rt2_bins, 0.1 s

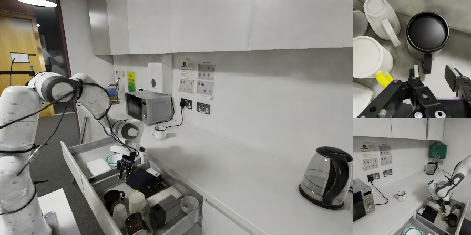R 422 30 -59, -45 -18 -87, -34 94 -2, 42. Camera 82 -775 580, 64 70 -31, 74 -67 2

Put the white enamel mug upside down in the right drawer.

0 144 138 135 125 115 122 133
